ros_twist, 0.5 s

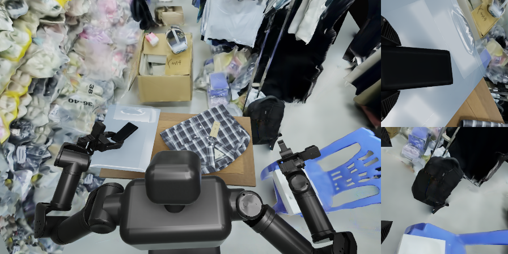R 308 -545 76, 62 -29 -73, -76 -44 -48, 94. L 427 333 38, 52 -48 -70, -69 -73 -1, 65. Camera -132 -41 1132, 49 -2 -87, -4 -100 0

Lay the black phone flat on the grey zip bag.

right_twist: {linear: {x: -0.091, y: -0.136, z: -0.214}, angular: {x: -0.11, y: 0.36, z: -0.47}}
right_gripper: {position: 0.094}
left_twist: {linear: {x: 0.001, y: 0.004, z: -0.040}, angular: {x: 0.01, y: 0.00, z: 0.01}}
left_gripper: {position: 0.048}
